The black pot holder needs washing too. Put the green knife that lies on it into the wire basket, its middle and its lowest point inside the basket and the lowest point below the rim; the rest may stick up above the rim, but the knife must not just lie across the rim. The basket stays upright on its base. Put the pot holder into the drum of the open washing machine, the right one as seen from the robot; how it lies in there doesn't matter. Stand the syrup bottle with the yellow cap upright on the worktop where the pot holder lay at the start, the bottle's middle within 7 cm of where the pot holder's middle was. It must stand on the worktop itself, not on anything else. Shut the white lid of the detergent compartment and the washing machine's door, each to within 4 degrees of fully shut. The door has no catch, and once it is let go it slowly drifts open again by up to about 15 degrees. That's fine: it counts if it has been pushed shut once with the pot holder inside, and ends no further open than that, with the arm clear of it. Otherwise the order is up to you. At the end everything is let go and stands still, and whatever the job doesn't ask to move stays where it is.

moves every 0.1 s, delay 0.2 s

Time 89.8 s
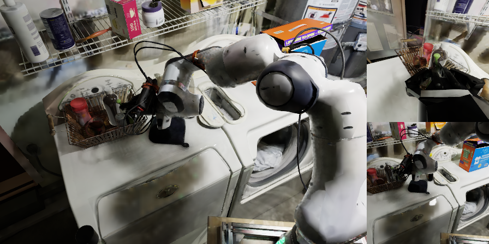C547 R434677436410530530525481595009e561587365

R496502504501500502512
R497502504
R497502504
R497503504
R497503503
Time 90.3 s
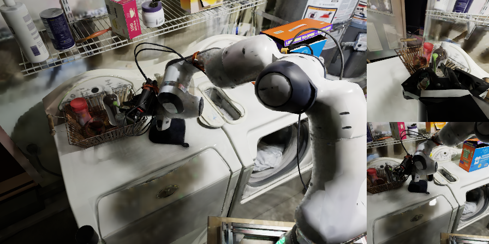C547 R433677436409530530526481595030e561588365

R498502502
R498501501
hold
hold
hold
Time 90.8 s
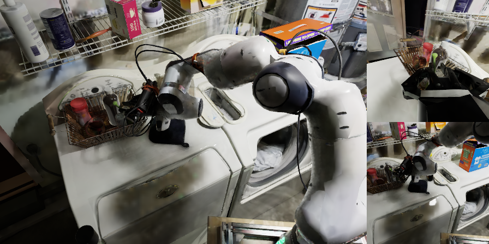C547 R433678437409528531526481595030e560589365

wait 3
R509497497
R517494494
R534488488503499498470
R551483480505497496470
R565485472517491487473
R573490464527485479482
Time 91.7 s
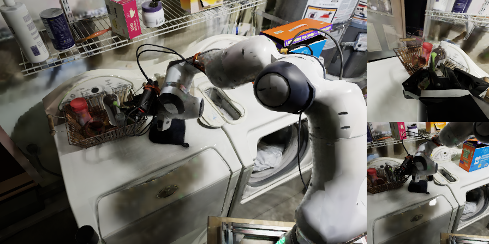C547 R436678437409528531526479594018e562586363

R574498462534478473491
R572505462537475470500
R569513469538472469500
R566519476538471469500
R561526485537468470500
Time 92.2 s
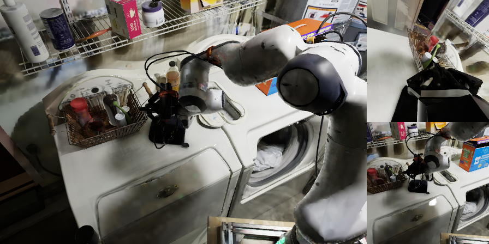C547 R456677431412541526498444583000e569575355

R557531492537467471500
R550533499533467474500
R544534503530468476500
R534529504523474481500
R526525504518480485500
